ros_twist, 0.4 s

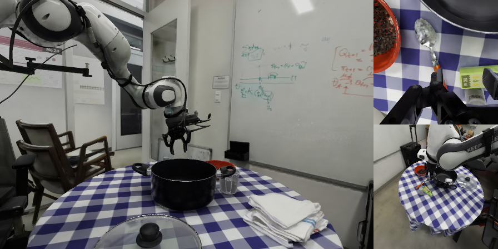R 751 199 125, 15 0 -99, -97 19 -15, 51. Camera 360 -541 338, 50 86 -10, 87 -50 3

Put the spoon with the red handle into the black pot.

twist: {linear: {x: 0.042, y: 0.032, z: -0.077}, angular: {x: -0.03, y: -0.09, z: 0.35}}
gripper: {position: 0.045}
